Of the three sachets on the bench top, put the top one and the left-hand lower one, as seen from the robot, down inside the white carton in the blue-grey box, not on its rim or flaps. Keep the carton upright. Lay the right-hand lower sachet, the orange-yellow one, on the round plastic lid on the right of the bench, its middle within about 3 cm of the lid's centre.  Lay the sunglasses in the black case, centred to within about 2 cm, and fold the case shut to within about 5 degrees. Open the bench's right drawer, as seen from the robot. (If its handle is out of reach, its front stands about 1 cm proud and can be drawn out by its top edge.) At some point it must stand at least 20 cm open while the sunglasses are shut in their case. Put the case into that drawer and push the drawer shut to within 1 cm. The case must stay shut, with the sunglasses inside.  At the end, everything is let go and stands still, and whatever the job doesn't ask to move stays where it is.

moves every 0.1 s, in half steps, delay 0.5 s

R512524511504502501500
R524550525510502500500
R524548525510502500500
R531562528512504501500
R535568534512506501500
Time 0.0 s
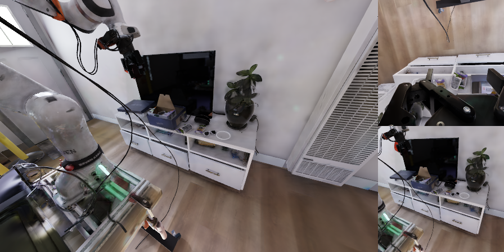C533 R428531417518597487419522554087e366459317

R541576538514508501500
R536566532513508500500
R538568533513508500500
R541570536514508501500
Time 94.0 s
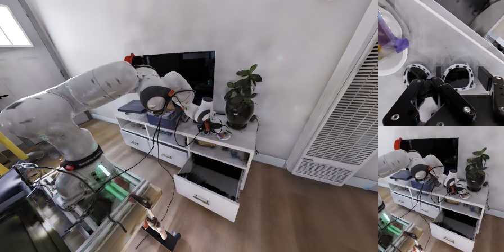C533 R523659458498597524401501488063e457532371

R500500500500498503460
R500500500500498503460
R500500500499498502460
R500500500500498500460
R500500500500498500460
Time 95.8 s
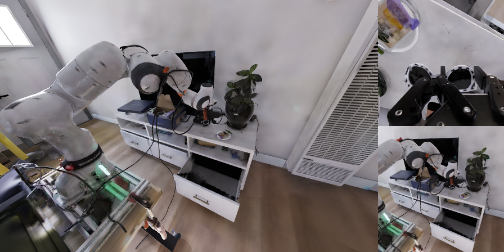C533 R523634463501596528400500504050e455514370

R502502584508526493490
R501508593509526492490
R500514600510528493490
R500516610510532493490
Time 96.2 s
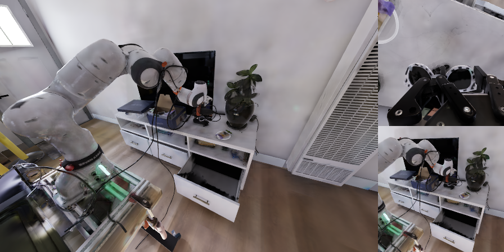C533 R516633473503596527401499516050e451512376

R504516595510526493490
R501516596510526493490
R503516590509524494490
R505516584508524493490
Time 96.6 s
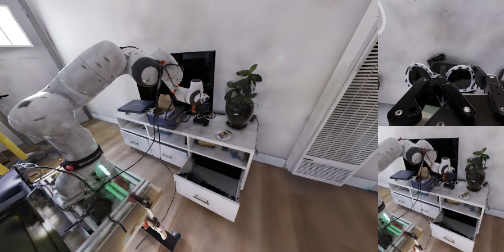C533 R513632483507596527404499527050e447514383

R504516578508522493490
R504516568506518495490
R506514552505514496490
R509520542502512497490
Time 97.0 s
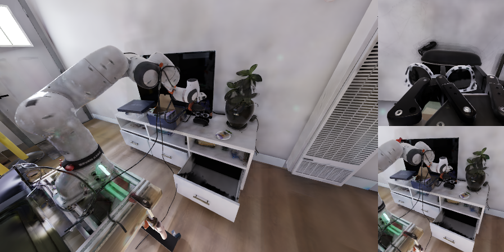C533 R510632495511595529408499539050e443518391

R512524531502510497490
R510528530502510497490
R506530529502508497490
R506530529502508497490
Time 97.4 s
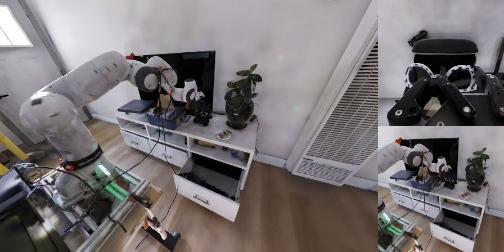C533 R508633504515594530411499546050e439524396

R503528530504508495490
R504524528504506495490
R505518524504506495490
R507514520502504497490
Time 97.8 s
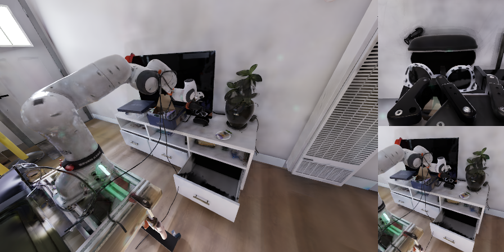C533 R509634507516594530413499549050e438528398

R507510518502504497490
R506510515501504496490
R504510515
R503510512
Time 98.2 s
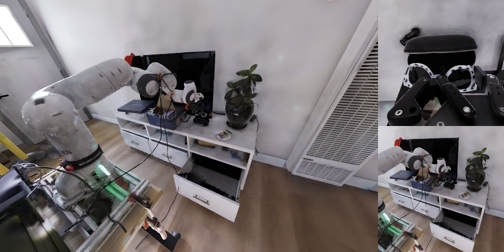C533 R508637508516594530414499550050e437531399

R503506510
R504502505
R506500502
R504498498
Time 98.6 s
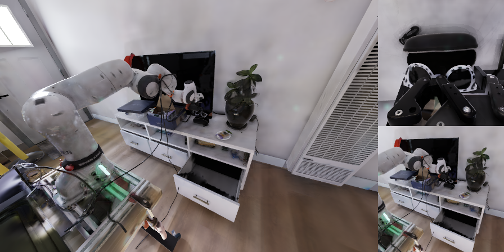C533 R509637509517594530414499551050e437533399

R502498497
hold
hold
hold
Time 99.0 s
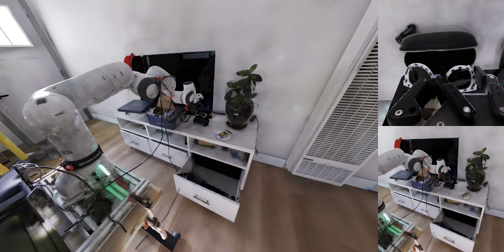C533 R508639511519594530415500552050e436536400

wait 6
R498518496500496500490
R498538496503494500490
R498556496503492500490
R501568498504488498490
R504566505505488496490
R510558513509490494490
R515544516509494494490
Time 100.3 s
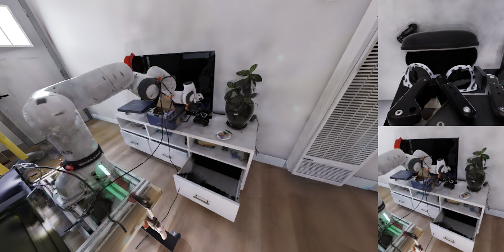C533 R509639511519594530415500552050e436537400

R519534514509498494490
R531522508509510494490
R540514500510518493490
R549508494510528493490
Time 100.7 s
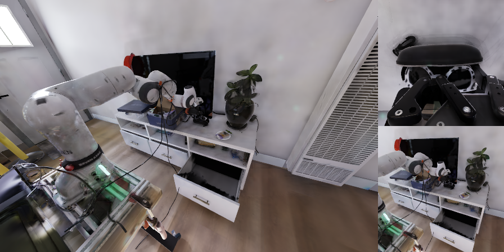C533 R507648508517594528413500550050e436541400

R553506490510534493490
R546502492510542493490
R539502494512548491490
R532502497512552491490
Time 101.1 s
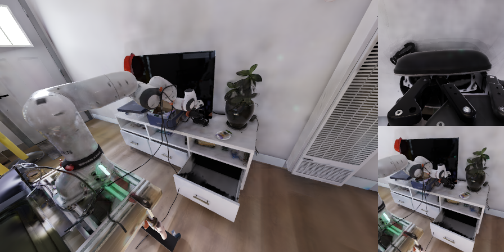C533 R509653507518594529414500551050e435547400

R528502499512552494490
R526500495512554494490
R526500492512554497490
R524500488512554497490
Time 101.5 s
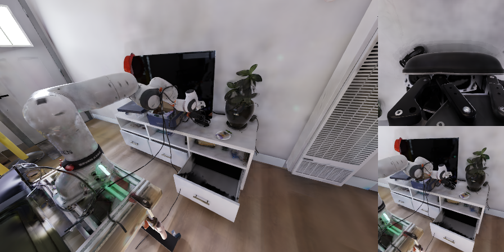C533 R516654504524593527424501566050e435549399

R521500486513554500490
R517502480512554501490
R514502475508554503490
R509504464504554508490
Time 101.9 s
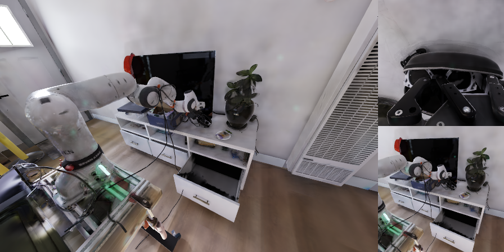C533 R520653501533592522445500583050e433549401

R505504456503554510490
R503504452500550513490
R501504448498548513490
R498506443494536518490
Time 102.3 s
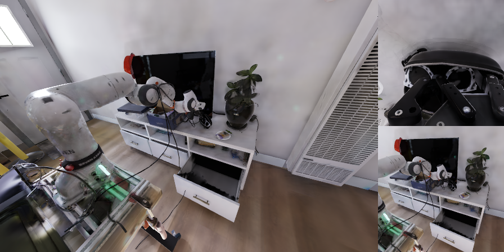C533 R523652499539591517470495595050e432549402

R494508445493526520490
R493506460495516516490
R494506471496512512490
R494506478497510510490
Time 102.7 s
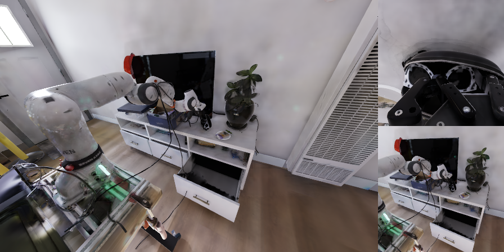C533 R525652493539592508496493600050e432548402

R494506495502508504490
R494504508504506498490
R496504515506504495490
R499502522506502492490
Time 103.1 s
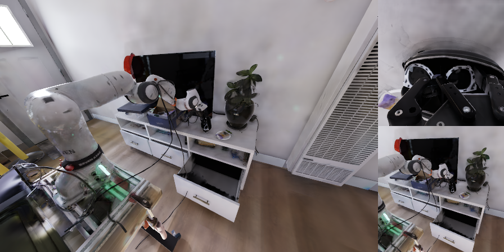C533 R526653486534594500509497600050e433547402

R501504526508500489490
R502506521507498490490
R503508520506498489490
R504508515504498491490
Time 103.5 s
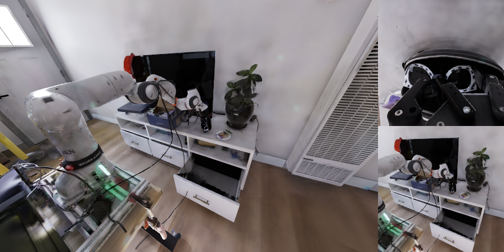C533 R527653484533594498513497599050e433547402

R504508515504498491490
R504508515506496492490
R505508514505496494490
R503508512505496494490
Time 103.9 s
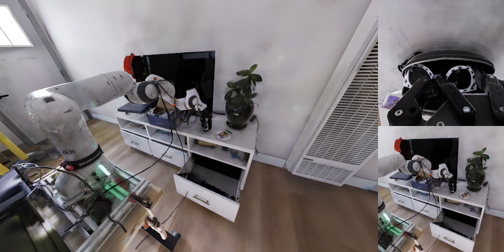C533 R526652486535594500514495599050e432547402

R504508511505496494514
R503506512505496494507
R501508508502498494507
R499506504
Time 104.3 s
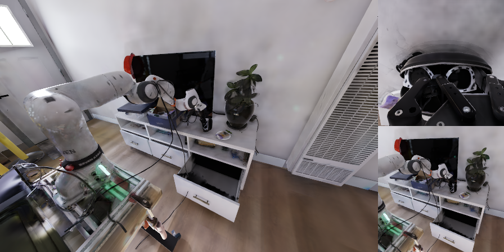C533 R526652487537593500514494599050e432547403

R499502504
hold
hold
hold
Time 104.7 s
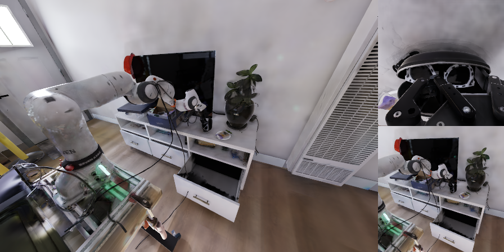C533 R527653488539592502513492599056e432548403

hold
hold
hold
hold
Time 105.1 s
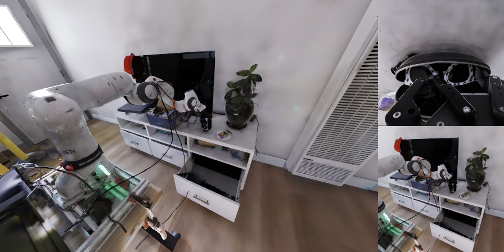C533 R527654489540592502513492599056e431548403

hold
R498478499
R494456498
R491426496499498502500
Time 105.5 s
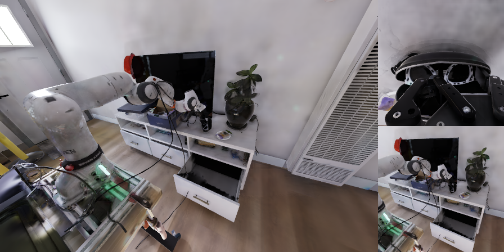C533 R527653489540592502513492599056e431548403

R485404494499494502500
R477390488499480502500
R469388482497464500500
R464418465497452500500
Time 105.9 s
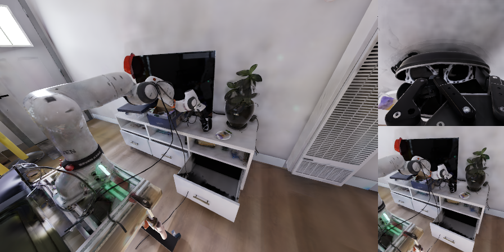C533 R527652489541591503513492599056e431547403

R459450452496446502500
R458480443496442502505
R458498439496440502505
R462502441497440500507
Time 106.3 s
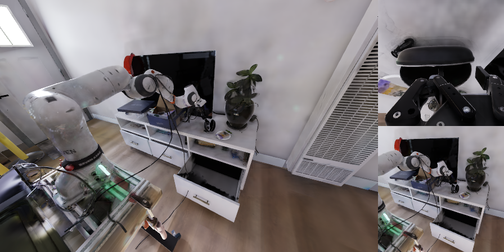C533 R530640492544590507508489599056e431538404

R464500445500440500500
R464496448501438498505
R466494452500438497500
R468492453500438497505
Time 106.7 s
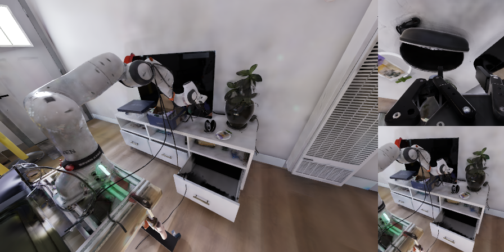C533 R530633489544588517483490598060e432524402

R468490456501438496500
R468488459501438496506
R470488460502436494500
R469490462502436494505
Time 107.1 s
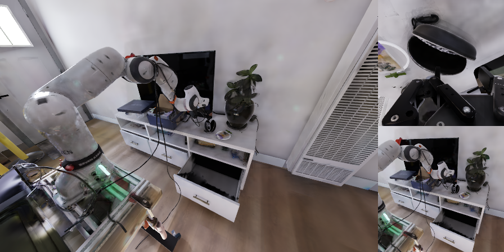C533 R529635482540587529456490589066e439519395

R471492466505436494500
R471498468505436494505
R472504471505436494500
R473506472505436494505
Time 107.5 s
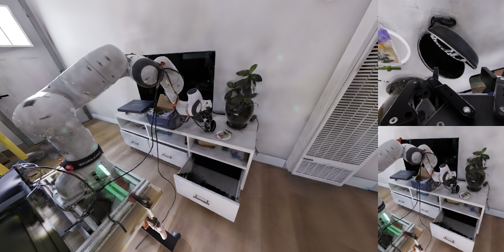C533 R529637476533586539433492574072e448518383

R474506475505436494500
R474504478505436494505
R476502479505436494500
R476512485514440491500
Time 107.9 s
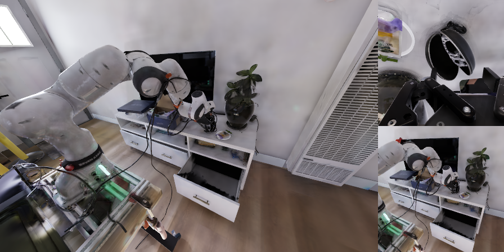C533 R529636470523584548414494551078e457519367

R480522490524446491500
R483538500539464492500
R483548510546478495500
R484540518542488497500
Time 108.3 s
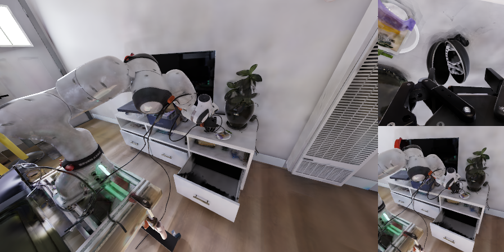C533 R528638463511583554403497525083e462526352

R488530526541494496500
R493516530539498494500e481590476
R494508531535498494500e482574484
R494502528531498496500
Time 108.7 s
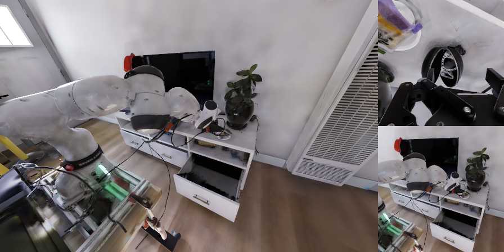C533 R527642458501578563400499503085e464538340

R495494526526498495500
R495490524525500496500
R494492521524500495500
R492492521524498495500
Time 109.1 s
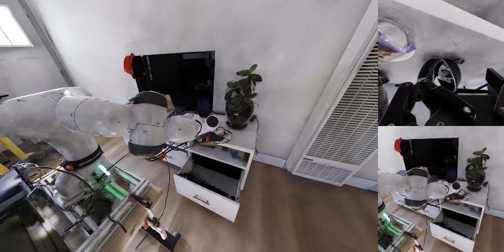C533 R526651457500566575400498502085e462554332

R490490523519498494500
R490486523515496494500
R489482524509496494500
R489480524506496495500
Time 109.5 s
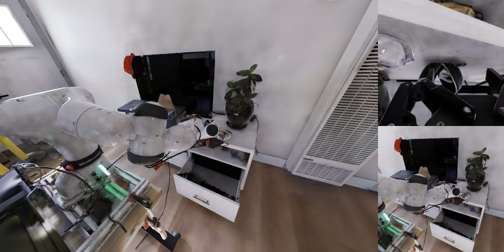C533 R526654458501558581400498503085e460562331

R488480526505496496500
R489480524504496495500
R492482521504496495500
R493488512
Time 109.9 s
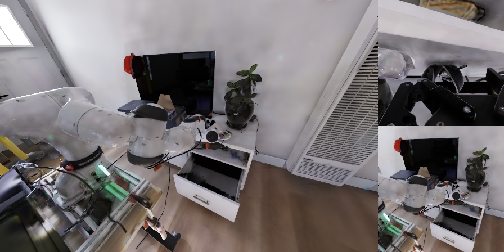C533 R527655458502552585400498504085e459563331

R495494504
R497498498
R496498495
R496498495
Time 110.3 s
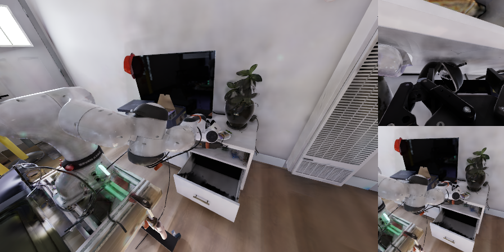C533 R526654460502550586400499503085e460563332

R496498495
R496498495
R496498495
R498498496
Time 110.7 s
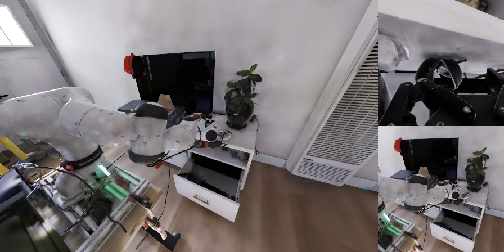C533 R526653461502550587400500502085e460563333

hold
hold
hold
hold
R515496494500508500500
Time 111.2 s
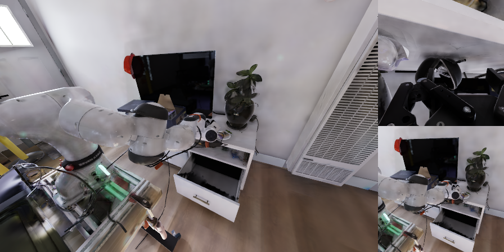C533 R525653461502549587400500502085e460562332

R528494489503516500500
R540500497504522501500
R547506508507524500500
R538514526506518499500
R530518540503510500500
R524522545
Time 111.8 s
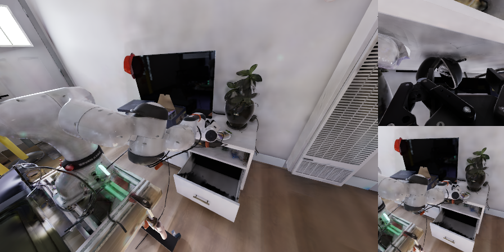C533 R526653461503549587400500504085e460562332

R520522543
R519518532
R518516523
R516516519
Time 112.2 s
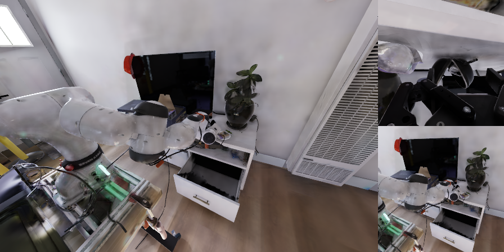C533 R531653460512547588401499514085e460562334

R513516520
R510516523e497498548
R510514527e496496552
R508512523
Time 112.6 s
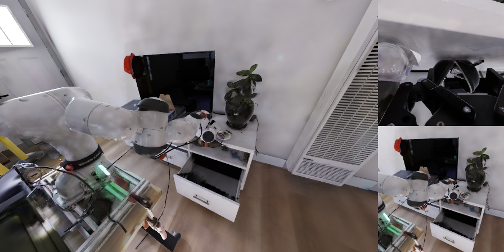C533 R532655465514547587401500516085e460561341

R508506519
R508504513
R506506509
R502506507
